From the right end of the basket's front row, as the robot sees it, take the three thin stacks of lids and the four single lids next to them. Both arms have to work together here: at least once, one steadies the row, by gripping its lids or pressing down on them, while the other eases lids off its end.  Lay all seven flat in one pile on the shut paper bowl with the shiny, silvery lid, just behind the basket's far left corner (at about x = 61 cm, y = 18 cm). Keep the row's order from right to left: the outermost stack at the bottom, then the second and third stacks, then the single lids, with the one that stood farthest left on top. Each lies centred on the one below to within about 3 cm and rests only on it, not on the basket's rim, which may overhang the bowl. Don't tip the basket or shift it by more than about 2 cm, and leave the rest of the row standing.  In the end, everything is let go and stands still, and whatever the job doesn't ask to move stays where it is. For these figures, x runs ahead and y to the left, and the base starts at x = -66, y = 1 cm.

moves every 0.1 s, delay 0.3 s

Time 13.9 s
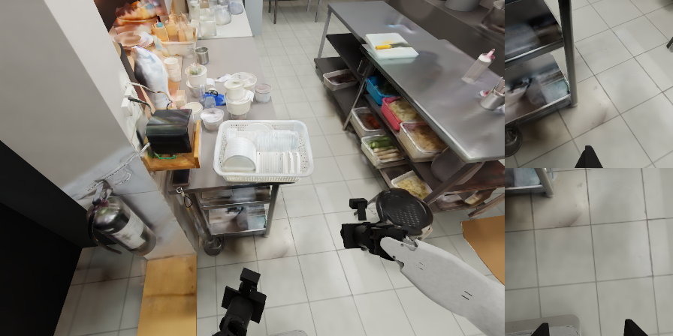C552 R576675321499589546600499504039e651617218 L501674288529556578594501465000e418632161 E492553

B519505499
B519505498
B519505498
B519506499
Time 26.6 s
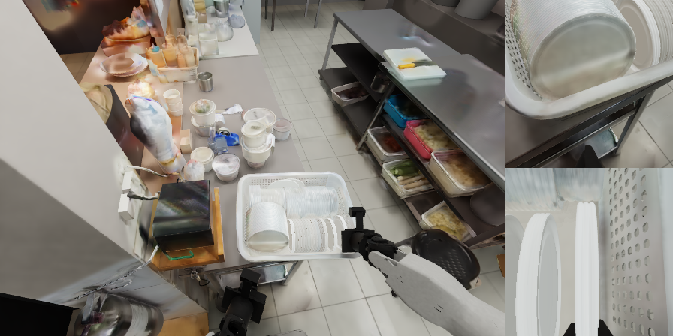C552 R579687325499582558600500502010e640622205 L499672287530556577593501463000e414630162 E492553

R477454509508503507500
R460466516505504512500
R460478524503504512500
R465483528503504510500e456534516
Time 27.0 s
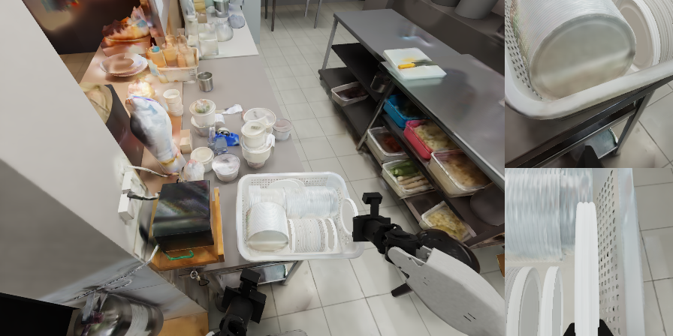C552 R579664327499573568600501501010e640621202 L499672287530556577593501463000e414630162 E492553

R467489526502504510500e455531515
R477494517501503507500
R474493517501503508500
R473493520501503508500
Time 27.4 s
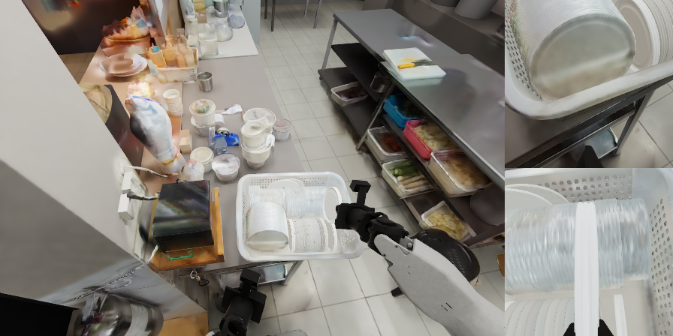C552 R565657334492570571599515497010e628631205 L499672287530556577593501463000e414630162 E492553

R468492525501504510500
R474492517501502508500e464516510
R476492517501503507500e462515508
R473495519501504508500
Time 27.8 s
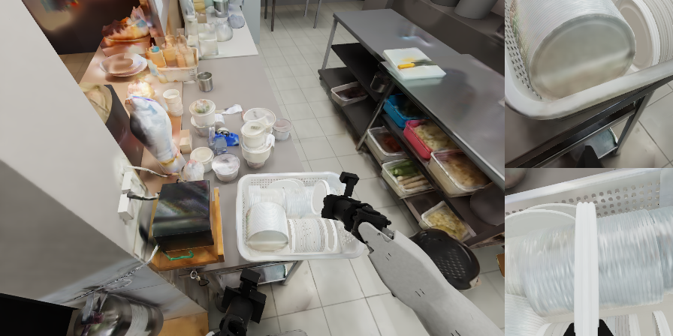C552 R555657341488569571597524493010e616638210 L499672287530556577593501463000e414630162 E492553

R465495522501503510500
R476492517501502508500
R477493517501503508500e465508509
R473495520501504509500e457508510
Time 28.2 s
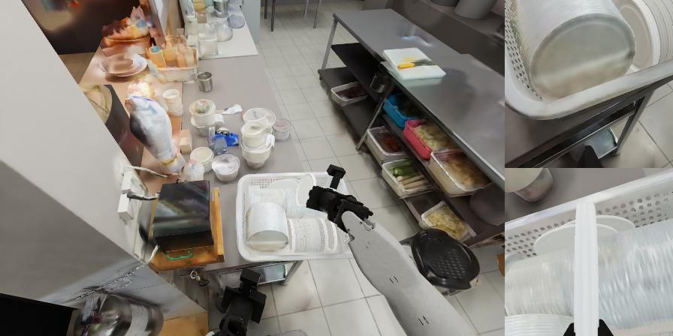C552 R545657348484568572593534489010e602644215 L499672287530556577593501463000e414630162 E492553

R466497523501504510500
R470493517501502508500
R475494517501502507500e465503509
R476496521501504508500e460502509
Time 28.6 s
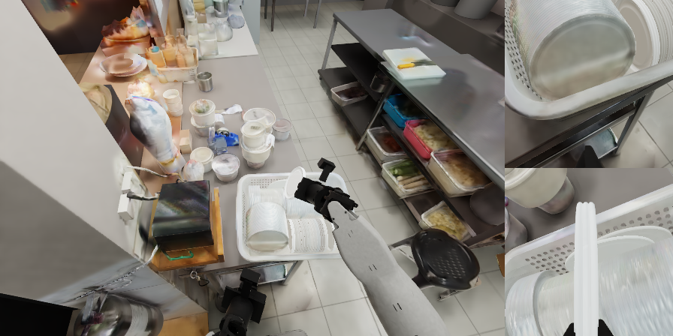C552 R536656355480565573589544485010e590648219 L499672287530556577593501463000e414630162 E492553

R467498523501504510500
R469495514501501509500
R475496516501502508500e469498509
R476498521501504508500e467497511
